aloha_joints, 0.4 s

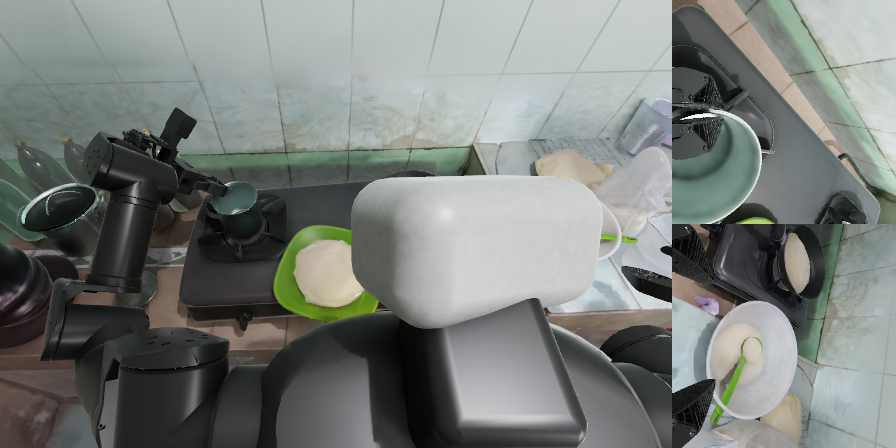R joints 22 -25 -71 -150 5 74 97, 271 -448 399, 75 31 -59, 39 -92 2, 92. L joints -34 45 -8 -93 -10 62 -82, 549 364 273, 39 -48 -78, -70 -71 8, 5. Camera -25 88 908, 59 0 -81, -1 -100 0
[-0.592, 0.790, -0.133, -1.631, -0.178, 1.075, -1.430, 0.06, 0.382, -0.444, -1.238, -2.626, 0.086, 1.286, 1.696, 1.00]

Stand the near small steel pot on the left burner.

[-0.577, 0.780, -0.125, -1.622, -0.176, 1.058, -1.418, 0.00, 0.382, -0.444, -1.238, -2.626, 0.086, 1.286, 1.696, 1.00]
